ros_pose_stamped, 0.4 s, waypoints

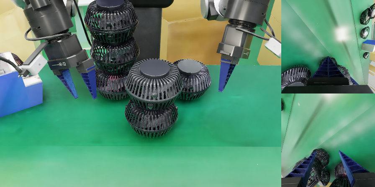R 430 -144 143, 34 29 -89, -55 -71 -44, 78. L 430 192 168, 47 -18 -87, 71 -50 49, 0. Camera 976 -3 596, -77 0 -63, 0 100 0
right_pose: {position: {x: 0.4299, y: -0.1443, z: 0.1434}, orientation: {x: -0.918, y: 0.322, z: -0.116, w: 0.200}}
right_gripper: {position: 0.0782}
left_pose: {position: {x: 0.4301, y: 0.1925, z: 0.1677}, orientation: {x: 0.850, y: 0.459, z: 0.167, w: 0.198}}
left_gripper: {position: 0.0000}

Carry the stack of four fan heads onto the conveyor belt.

right_pose: {position: {x: 0.4274, y: -0.1259, z: 0.1209}, orientation: {x: -0.876, y: 0.424, z: 0.001, w: 0.229}}
left_pose: {position: {x: 0.4151, y: 0.1741, z: 0.1406}, orientation: {x: 0.787, y: 0.580, z: 0.017, w: 0.211}}
